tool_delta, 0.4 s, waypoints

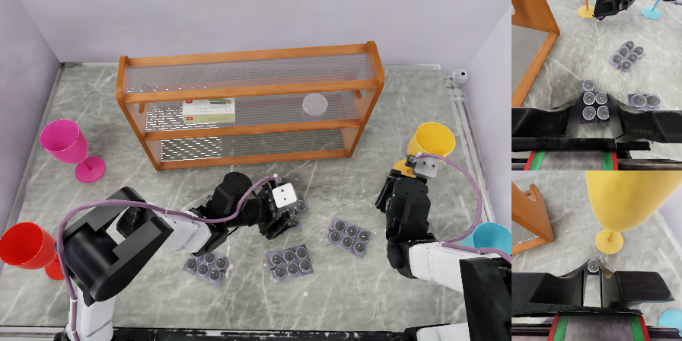R 316 807 356, 27 43 86, 95 2 -31, 23. L 76 826 301, 90 36 24, 26 -1 -96, 50. Camera 852, -1 90 44, 100 1 0

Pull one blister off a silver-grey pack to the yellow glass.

R494487517520512490494 L500500500500500500495
